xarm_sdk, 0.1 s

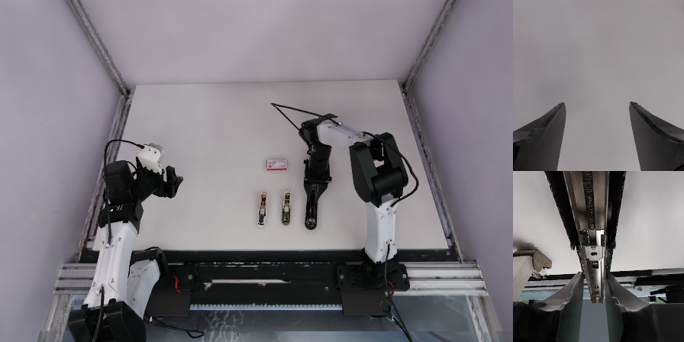R 245 -156 49, -34 4 -94, -14 -99 0, 16. L 268 281 161, 82 -37 -43, -41 -91 0, 59. Camera -167 -6 957, 49 3 -87, 0 -100 -3
right.set_servo_cartesian([245.4, -156.1, 49.3, 179.8, 19.8, -8.1])
right.set_gripper_position(157)
left.set_servo_cartesian([268.0, 280.7, 160.6, 179.5, -64.5, -23.9])
left.set_gripper_position(585)

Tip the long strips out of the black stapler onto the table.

right.set_servo_cartesian([245.7, -156.1, 37.4, 179.9, 19.7, -8.1])
right.set_gripper_position(0)
left.set_servo_cartesian([268.1, 280.8, 160.6, 179.6, -64.5, -23.9])
left.set_gripper_position(598)
